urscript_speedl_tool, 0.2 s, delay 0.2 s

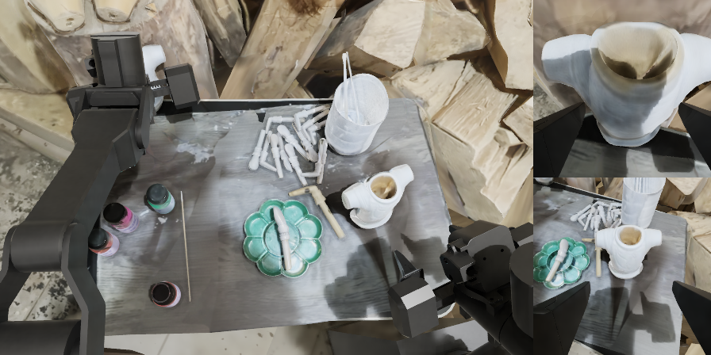R 209 525 88, -28 71 65, 92 0 40, 76. L -204 616 367, -18 71 68, 97 0 25, 86. Camera 671, 1 95 32, 100 -1 0

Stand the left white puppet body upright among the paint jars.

speedl(in_tool([0.000, 0.000, 0.000, 0.00, 0.00, 0.00]), a=5) # right
rq_move(29) # right
speedl(in_tool([0.000, 0.000, 0.000, 0.00, 0.00, 0.00]), a=5) # left
rq_move(118) # left
